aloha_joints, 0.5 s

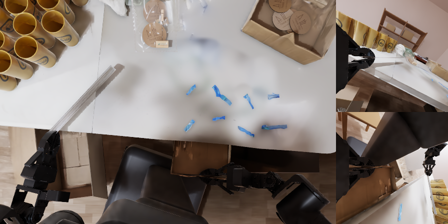R joints -8 -70 57 -126 -20 13 48, 132 -95 -35, -33 73 -60, 94 22 -25, 3. L joints 91 24 24 -119 -30 -21 38, 114 419 44, 96 12 -27, -18 -50 -85, 3. Camera 265 124 851, 5 -3 -100, 33 -94 4
[1.580, 0.416, 0.423, -2.085, -0.518, -0.369, 0.660, 0.03, -0.144, -1.221, 0.992, -2.204, -0.353, 0.222, 0.839, 0.03]

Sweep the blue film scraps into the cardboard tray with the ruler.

[1.634, 0.654, 0.561, -2.412, -0.144, -0.152, 0.165, 0.00, -0.144, -1.221, 0.992, -2.204, -0.353, 0.222, 0.839, 0.00]
